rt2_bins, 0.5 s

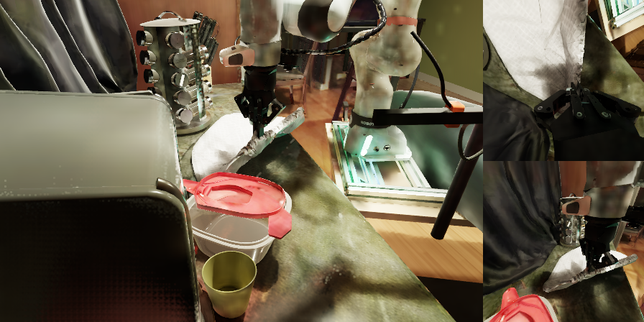R 337 330 120, 1 -2 -100, -90 44 -2, 9. Camera 262 1035 455, 14 -85 -51, -99 -16 -1

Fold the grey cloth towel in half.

0 172 109 170 128 127 151 254
